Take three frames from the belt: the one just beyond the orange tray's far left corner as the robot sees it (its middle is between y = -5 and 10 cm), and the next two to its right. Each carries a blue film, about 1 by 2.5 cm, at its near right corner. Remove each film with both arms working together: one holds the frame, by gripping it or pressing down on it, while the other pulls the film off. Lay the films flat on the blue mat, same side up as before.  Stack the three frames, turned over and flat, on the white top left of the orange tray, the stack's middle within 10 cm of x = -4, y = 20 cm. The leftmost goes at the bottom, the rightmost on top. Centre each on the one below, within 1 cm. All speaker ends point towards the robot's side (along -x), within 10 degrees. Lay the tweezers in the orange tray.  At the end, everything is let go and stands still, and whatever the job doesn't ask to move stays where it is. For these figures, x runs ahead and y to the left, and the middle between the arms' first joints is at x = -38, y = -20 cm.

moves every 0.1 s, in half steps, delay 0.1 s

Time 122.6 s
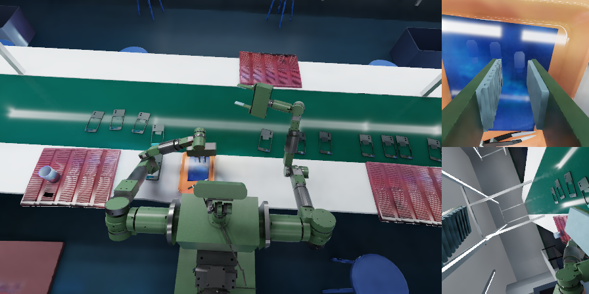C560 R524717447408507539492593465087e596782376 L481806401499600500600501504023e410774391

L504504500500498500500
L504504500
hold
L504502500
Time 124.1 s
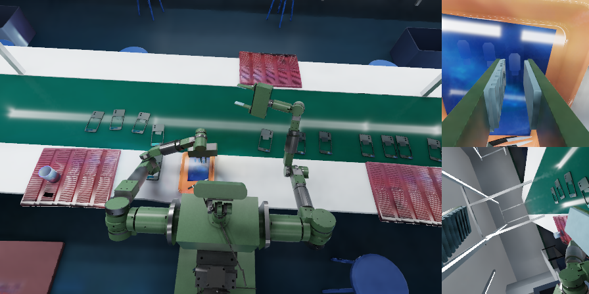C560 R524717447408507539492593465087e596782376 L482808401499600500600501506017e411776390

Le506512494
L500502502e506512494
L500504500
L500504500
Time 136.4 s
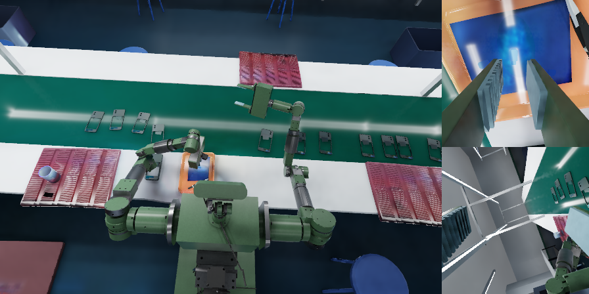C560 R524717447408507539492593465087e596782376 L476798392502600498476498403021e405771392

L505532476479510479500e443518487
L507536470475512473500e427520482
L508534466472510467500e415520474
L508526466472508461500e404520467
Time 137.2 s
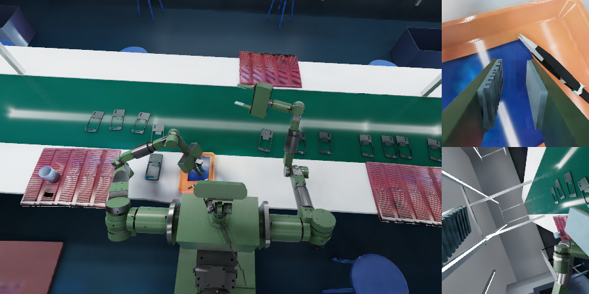C560 R524717447408507539492593465087e596782376 L481806382551578465459486410021e372777379

L497478518492484454500e405496445
L491476528496480458500e413490446
L486476535498478464500e423486450
L480478541501480472500e436482457
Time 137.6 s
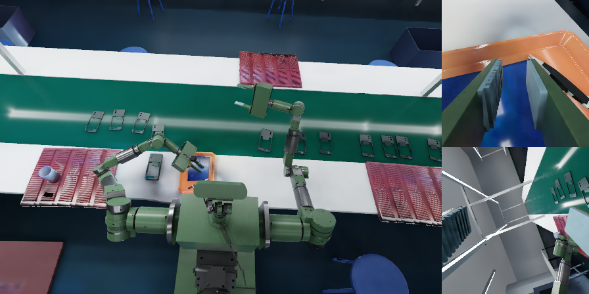C560 R524717447408507539492593465087e596782376 L480800387577556471468494405021e354776369

L480480539503482478500e450484464
L483484531503484484500e463488472
L489494519502490492500e479492483
L496498506e492496494
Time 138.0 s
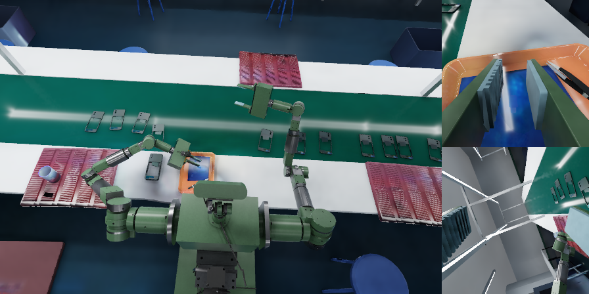C560 R524717447408507539492593465087e596782376 L477797393586547480478499402021e346774363

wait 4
L500502500
L500504500
L500506500
L500506500
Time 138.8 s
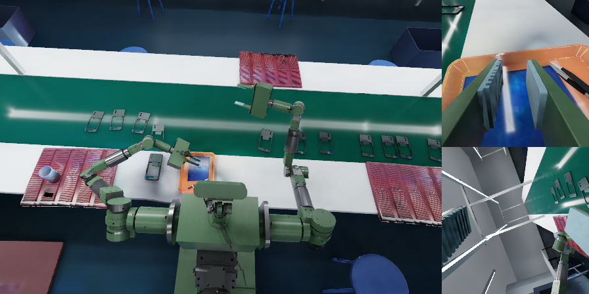C560 R524717447408507539492593465087e596782376 L477797393586547480478500402021e345774363

L500504500e508518494
L500504500e508520494
L500506498
L500506500
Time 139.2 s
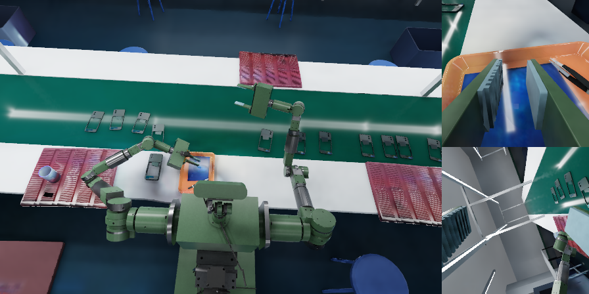C560 R524717447408507539492593465087e596782376 L477798394586547481478500402021e346776362

L500504500
L500504500
L500506500
L500506500
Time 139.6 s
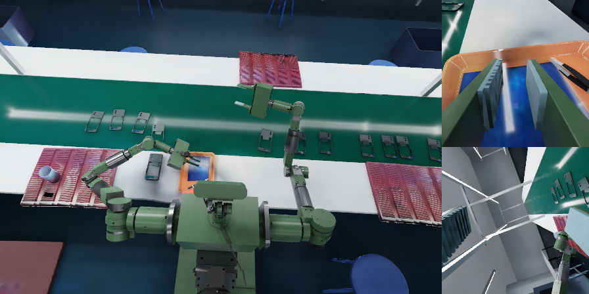C560 R524717447408507539492593465087e596782376 L477799394586547481478499402021e346776361

L500506498
L500506500
L500506500
Le506512496
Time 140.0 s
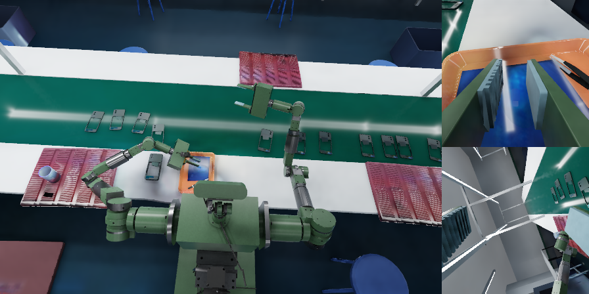C560 R524717447408507539492593465087e596782376 L477800393586547481478499402021e346777361

L500504500e506512496
L502504498
L500504498
L500506500
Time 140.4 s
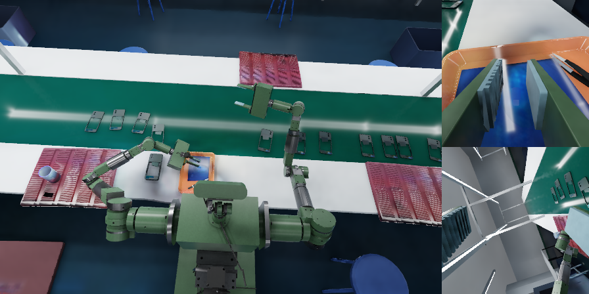C560 R524717447408507539492593465087e596782376 L477801394586547481478500402021e347778360

L500506500
L500506500
L500506500
hold
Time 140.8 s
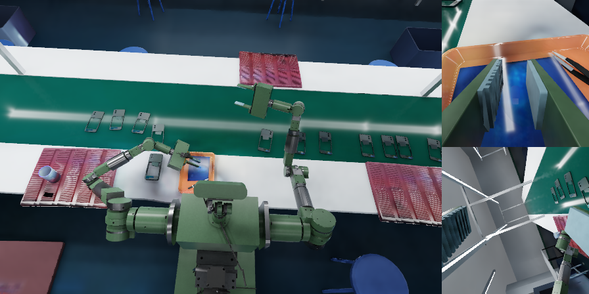C560 R524717447408507539492593465087e596782376 L476802393586547481478499402021e347779360

L500502500
L500504500
L502506498
L500506500
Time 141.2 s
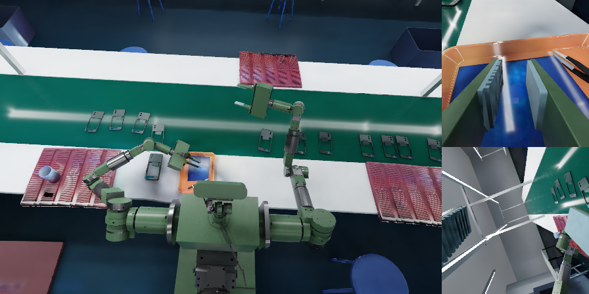C560 R524717447408507539492593465087e596782376 L477803393586547481478499402021e347779360

L500506500
L500506500
L500506500
hold
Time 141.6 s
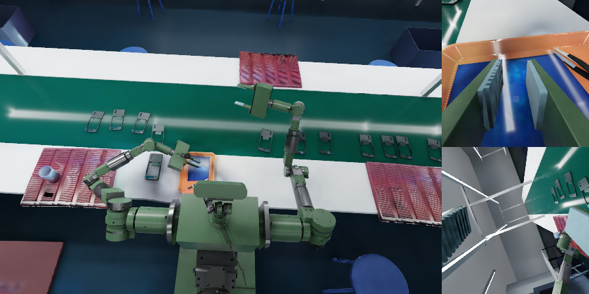C560 R524717447408507539492593465087e596782376 L476803394586547481478500402021e347779360

L500504500
L500506500
L500506500
L500506500
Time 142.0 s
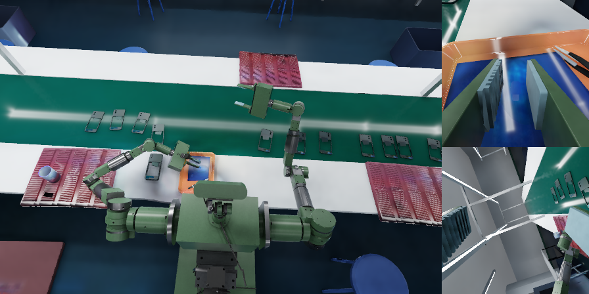C560 R524717447408507539492593465087e596782376 L476804394586547481478500402021e347780359

L500506500
L500504500
L500504500
L500504500
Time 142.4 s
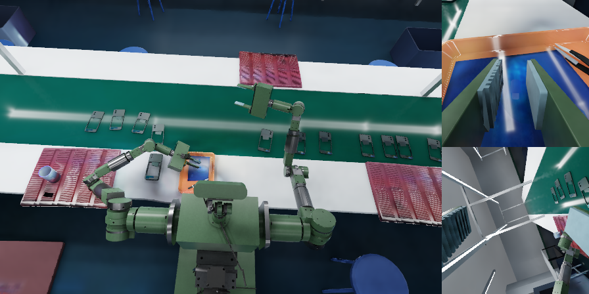C560 R524717447408507539492593465087e596782376 L476805393586547481478500402021e347780359

L500504500
L500506500
L500506500
L500506500
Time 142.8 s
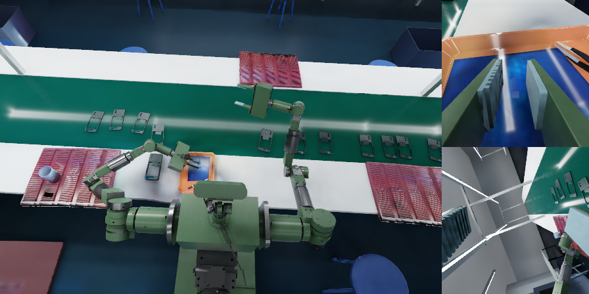C560 R524717447408507539492593465087e596782376 L476806393586547481478500402021e347781359

L500506500
L500506500
L500504502
L500504500
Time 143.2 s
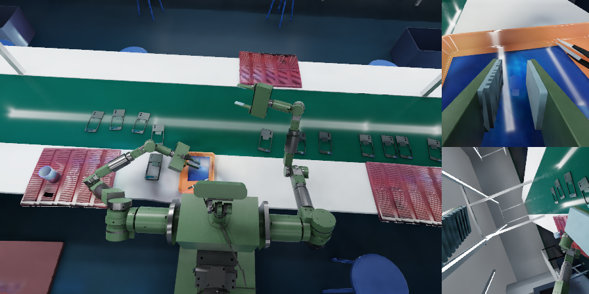C560 R524717447408507539492593465087e596782376 L476807394586547481478500402021e347781359

L500504500
L500504500
L502506500
L500506500
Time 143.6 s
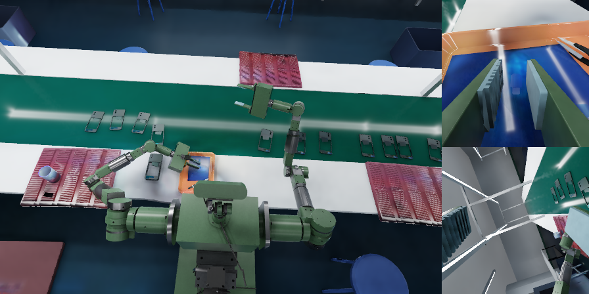C560 R524717447408507539492593465087e596782376 L477808394586547481478500402021e347781358

L500506500
L500506500
L500506500
L500504500
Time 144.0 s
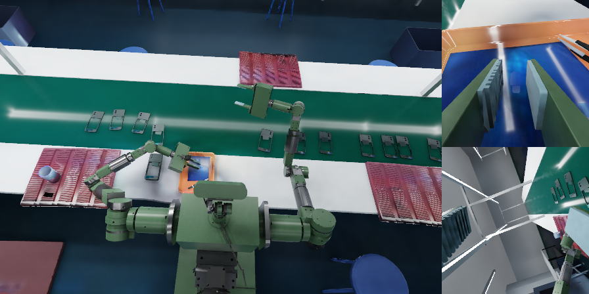C560 R524717447408507539492593465087e596782376 L477809394586547481478500402021e347782358

L500504500
L500504500
hold
L500504500
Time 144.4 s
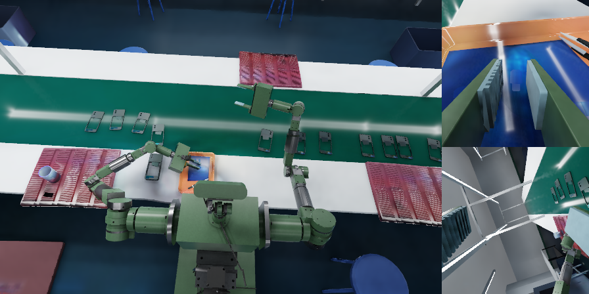C560 R524717447408507539492593465087e596782376 L477809394586547481478500402021e348782358

L500504500
L500500500
hold
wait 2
L500500500500500500487
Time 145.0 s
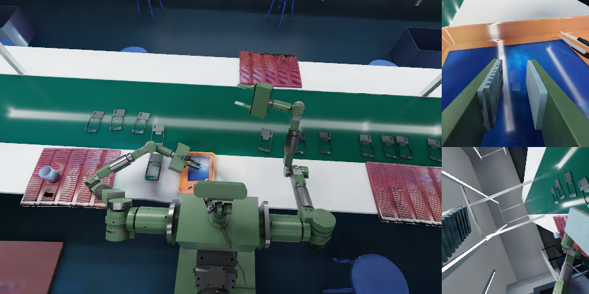C560 R524717447408507539492593465087e596782376 L477810394586547481478500402021e348782358

L500500500500500500487
L500496500500500500495
L500492500
L500468500
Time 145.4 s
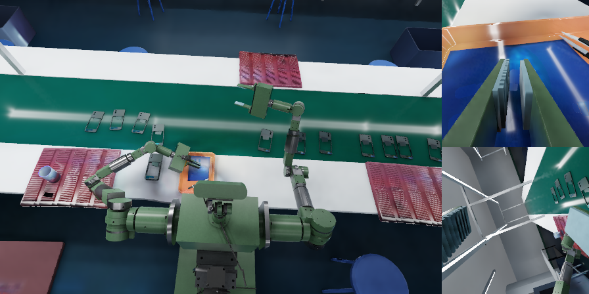C560 R524717447408507539492593465087e596782376 L477809394586547481479500402010e347781359

L500444500
L500434500
L500436500
L500436502
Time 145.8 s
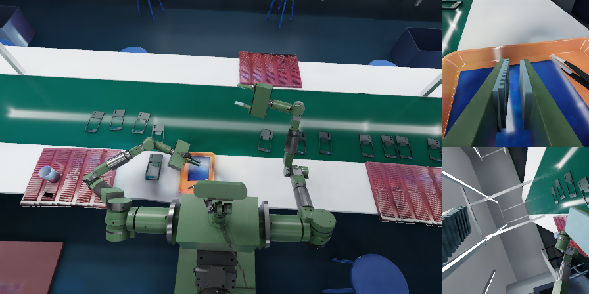C560 R524717447408507539492593465087e596782376 L477797393586547480478499402010e347777361

L500434502
L500460500462480508500
L500488500423458518500
L498500500413452520500
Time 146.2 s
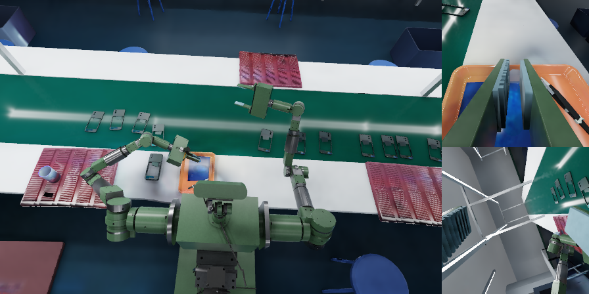C560 R524717447408507539492593465087e596782376 L477789393586547480494470405010e345771365

L498498502413452520500
L500500502413454520500e496488504
L500498502413454520500e500496502
L500498500413452520500
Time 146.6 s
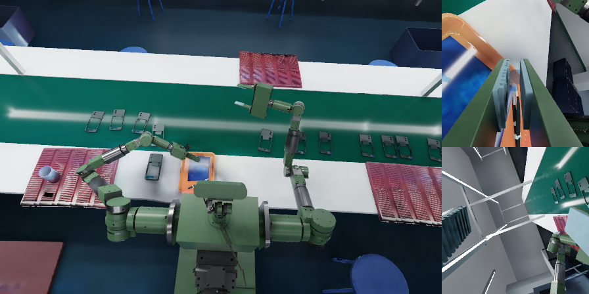C560 R524717447408507539492593465087e596782376 L477789394586547480532420449010e343766366

L500500500413452520500
L498498502415452520500e496494500
L500498500413452520500e500504498
L500502498413452518500
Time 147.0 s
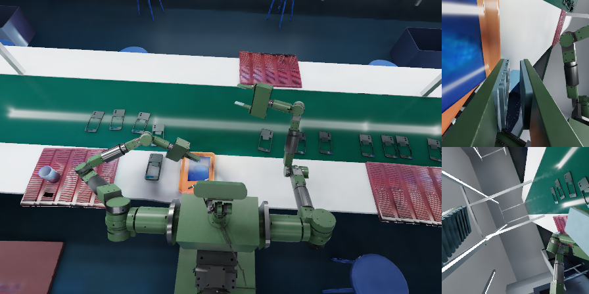C560 R524717447408507539492593465087e596782376 L477789394586547480550415514010e343763367

L500500500413452520500
L500498502413454520500e500494502
L500498502415454520500e502506498
L500502498452474510500
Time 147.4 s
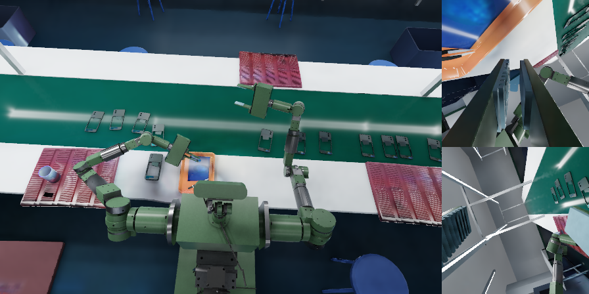C560 R524717447408507539492593465087e596782376 L477788394586547480540463584010e342761367

L500500500490494502500
hold
hold
L500502498498500502500e500502500
L504514496492496506500e506506504
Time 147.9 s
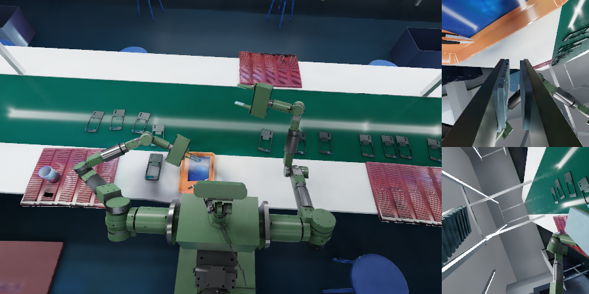C560 R524717447408507539492593465087e596782376 L477789394586548480538468587010e343762367

L508526496487492513500e512510507
L510536494483490519500e519512511
L510542496481486521500e521514513
L512542497479484521500e523516513
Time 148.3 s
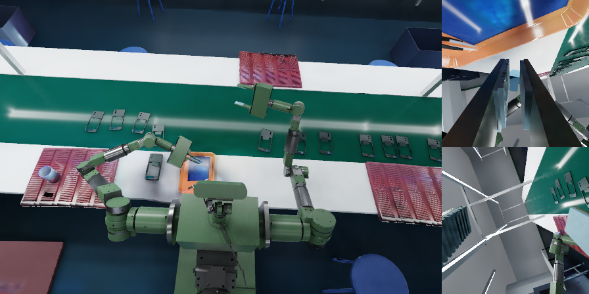C560 R524717447408507539492593465087e596782376 L478796393581555481534483593010e346764369

L512540497481482521500e525516515
L510534500485484519500e523514513
L508526500489488513500e518512509
L506514500492492508500e510508506
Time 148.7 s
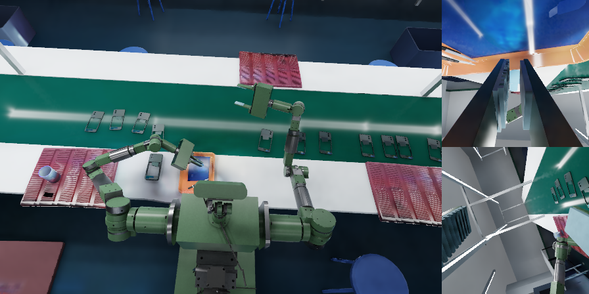C560 R524717447408507539492593465087e596782376 L480803393576563483524499597010e349767371

L502506500e506502504
hold
hold
hold
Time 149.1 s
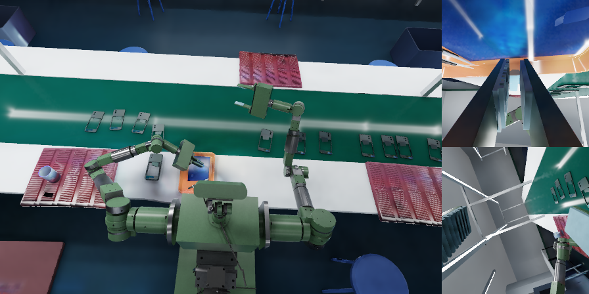C560 R524717447408507539492593465087e596782376 L481804393575564482522501597010e351768371

hold
L500510500
L500520500
L500522500e513548481
L502518500e517560477
L502514498
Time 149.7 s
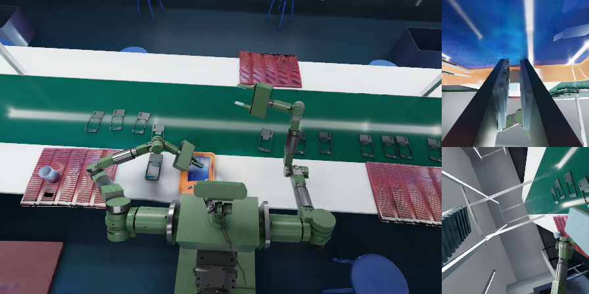C560 R524717447408507539492593465087e596782376 L481808393574565483522501598010e352773370

L500510498
L500506500500500500510e509526488
L500502500500500500510e509526490
L502502498500500500505
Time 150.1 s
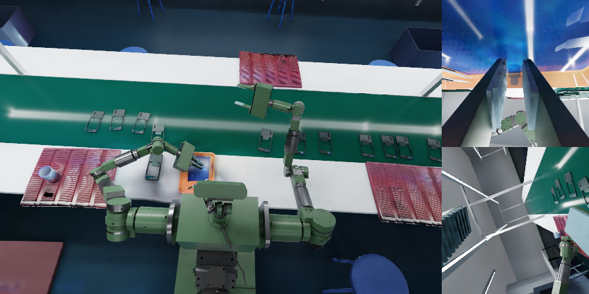C560 R524717447408507539492593465087e596782376 L481809393574565482522501597019e354778368

hold
hold
hold
hold
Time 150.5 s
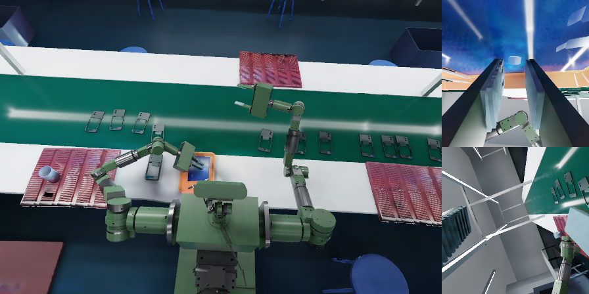C560 R524717447408507539492593465087e596782376 L481809393574565483522500597019e354778368

hold
L500480500
L500460500
L500430500
L500412500e511480521
L500444502e511496511
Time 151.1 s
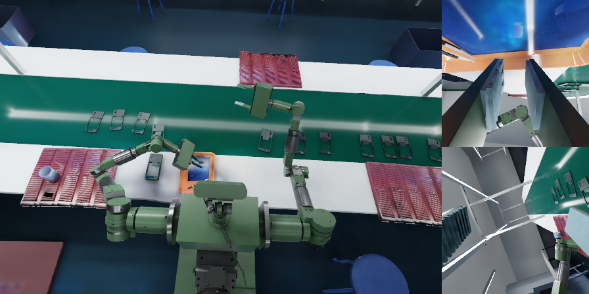C560 R524717447408507539492593465087e596782376 L480796393574565483522501598019e355776370

L500486500
hold
hold
hold
L476474501500500500540
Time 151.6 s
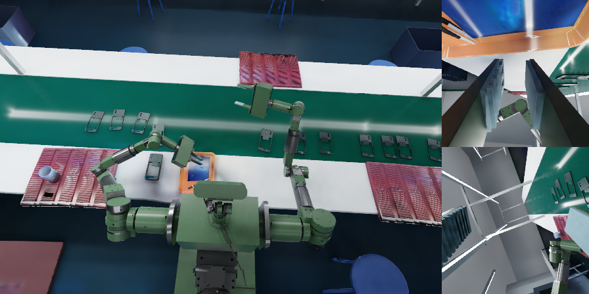C560 R524717447408507539492593465087e596782376 L481794393575564483522500598019e354774371

L454450502500500500540
L444440505500500500540
L444442505500500500531
L444440505500498500516
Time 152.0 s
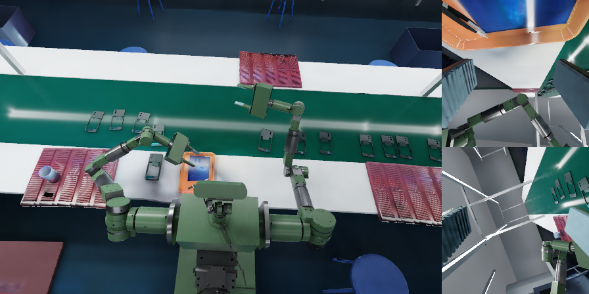C560 R524717447408507539492593465087e596782376 L471783393575564482523501597082e348768370

L444440505
L466466504
L490490500
hold
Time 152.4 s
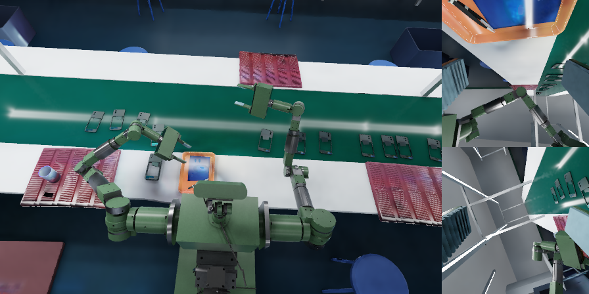C560 R524717447408507539492593465087e596782376 L463775394575564483522501598086e343761368

hold
hold
hold
hold
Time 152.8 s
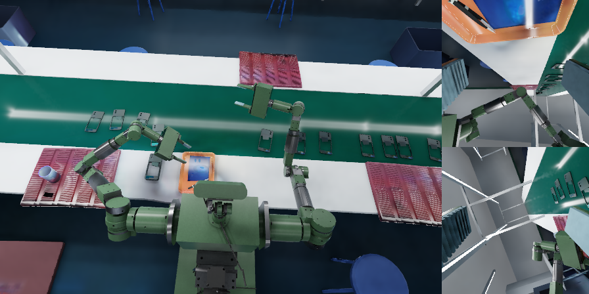C560 R524717447408507539492593465087e596782376 L463775394575564483522501598086e343761368

hold
hold
hold
hold
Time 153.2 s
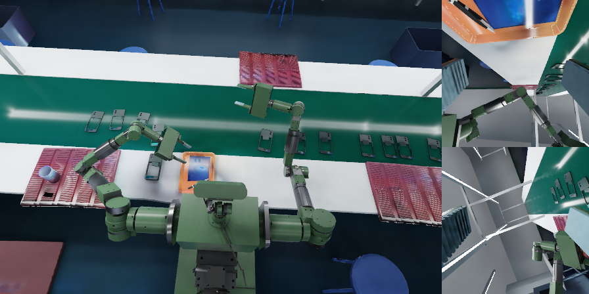C560 R524717447408507539492593465087e596782376 L463775394575564483522501598086e343761368

hold
hold
hold
hold
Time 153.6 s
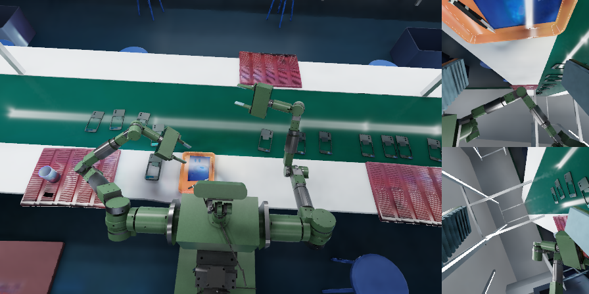C560 R524717447408507539492593465087e596782376 L463775394575564483522501598086e343761368

done
